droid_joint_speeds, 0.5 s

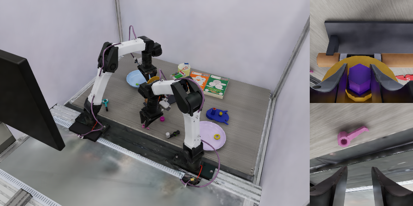R joints 65 102 68 -52 -2 93, 101 15 61, 0 9 -100, -46 -88 -8, 30. L joints -22 122 113 -82 0 -83, 360 119 132, 0 0 -100, 87 -49 0, 24. Camera -623 -412 1006, 65 33 -69, 45 -89 0

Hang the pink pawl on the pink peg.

[-0.26, -0.08, -0.29, 0.34, -0.40, 0.31, 0.65, 0.00, 0.00, 0.00, 0.00, 0.00, 0.00, 1.00]
